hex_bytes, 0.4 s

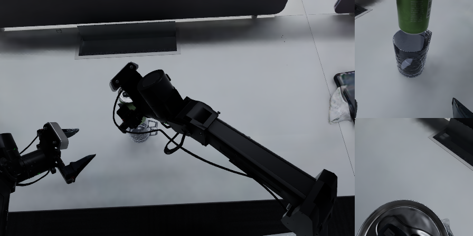R -133 628 334, -64 58 50, 62 0 79, 57. L -269 712 240, 71 44 54, 61 -2 -79, 87. Camera 864, -2 91 40, 100 2 0

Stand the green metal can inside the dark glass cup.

8077A98228067FC7F9D147F380079880C845809001
